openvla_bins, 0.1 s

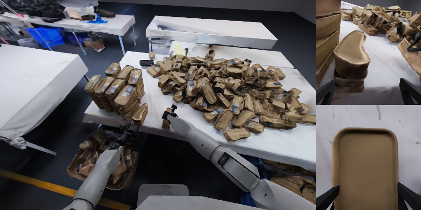R 95 99 977, -4 2 100, 92 38 3, 68. L -192 169 893, 47 -63 62, 87 19 -46, 89. Base. Camera 926, 0 -60 -80

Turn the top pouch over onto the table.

129 129 131 123 135 119 77 123 135 133 133 116 132 255 128 128 128
